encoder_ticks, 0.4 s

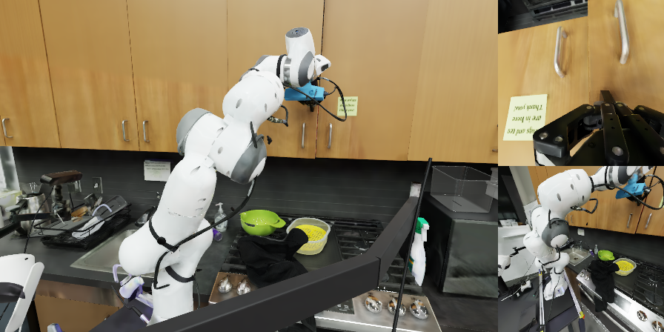R joints 70 -34 -63 -84 -29 119 -3, 619 -197 848, 73 4 -68, -4 100 1, 0. Camera -487 -521 861, 85 48 -22, 49 -87 0
2845,1667,1334,1090,1717,3398,2009,0

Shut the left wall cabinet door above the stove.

2933,1697,1257,1138,1733,3415,1993,0
